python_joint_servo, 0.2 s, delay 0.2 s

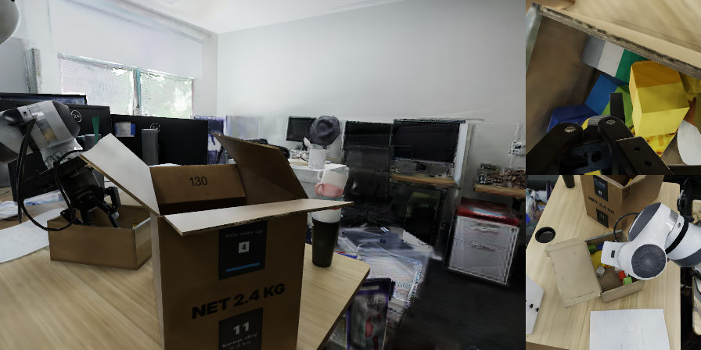R joints 10 11 15 -141 -54 135 25, 443 105 83, 19 -50 -84, -68 56 -48, 49. Camera 136 -593 382, 80 57 -20, 59 -81 5
arm.servo_j([0.178, 0.187, 0.260, -2.456, -0.947, 2.356, 0.432])
arm.gripper.move(0.049)

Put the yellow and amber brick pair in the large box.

arm.servo_j([0.175, 0.222, 0.243, -2.452, -0.983, 2.381, 0.459])
